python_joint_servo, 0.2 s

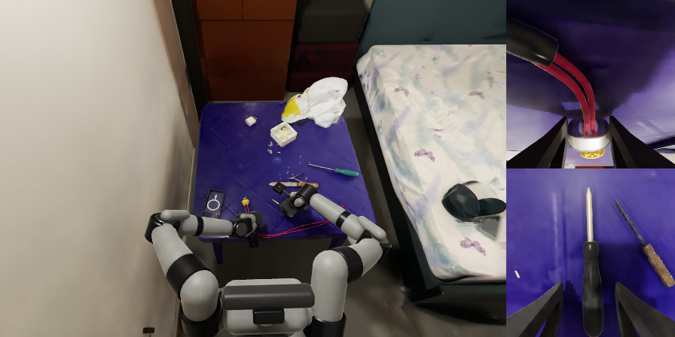R joints -37 43 -52 -100 40 61 -13, 441 -142 26, 16 23 -96, 73 -68 -4, 43. L joints -62 28 -102 -100 -63 16 -56, 400 29 17, 48 6 -87, -13 99 -1, 34. Camera -81 36 1211, 53 -2 -85, -3 -100 1
right.servo_j([-0.638, 0.753, -0.912, -1.749, 0.704, 1.058, -0.228])
right.gripper.move(0.043)
left.servo_j([-1.082, 0.485, -1.780, -1.738, -1.101, 0.278, -0.973])
left.gripper.move(0.034)

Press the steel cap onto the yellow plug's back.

right.servo_j([-0.647, 0.789, -0.887, -1.779, 0.762, 1.065, -0.250])
right.gripper.move(0.045)
left.servo_j([-1.084, 0.489, -1.757, -1.721, -1.076, 0.244, -0.966])
left.gripper.move(0.000)
